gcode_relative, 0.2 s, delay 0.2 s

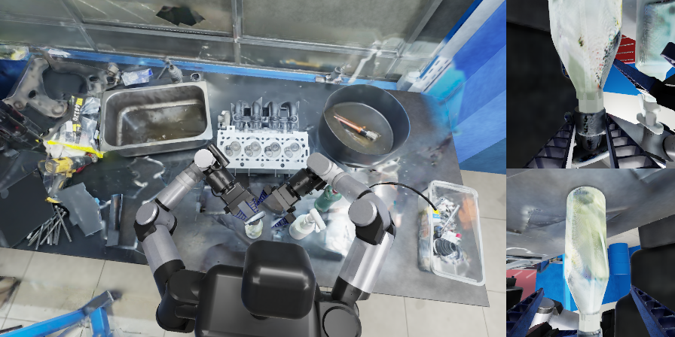R 299 -4 161, -54 62 -57, -75 -66 0, 103. L 264 37 227, -63 -72 -30, 75 -66 1, 35. Camera 62 36 1165, 39 3 -92, 10 -99 1

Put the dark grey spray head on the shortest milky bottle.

T1 G91 G1 X0.0 Y0.0 Z0.0 A0.0 B0.0 C0.0 S103.3
T2 G91 G1 X0.2 Y0.0 Z-2.4 A0.0 B0.0 C0.0 S0.0
